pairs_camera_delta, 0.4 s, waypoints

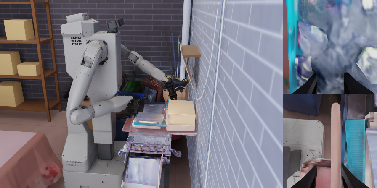R -80 189 2077, 4 65 76, 100 -1 -5, 35. L 316 71 2322, 36 90 26, -18 34 -92, 35. Camera 905, 0 -94 -34

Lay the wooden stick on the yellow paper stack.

R: position x=+2 y=+4 z=-2 rotation rx=-0.5 ry=+0.5 rz=-0.2 grip=-7 | L: position x=+0 y=+0 z=+0 rotation rx=+0.0 ry=+0.1 rz=+0.0 grip=-6
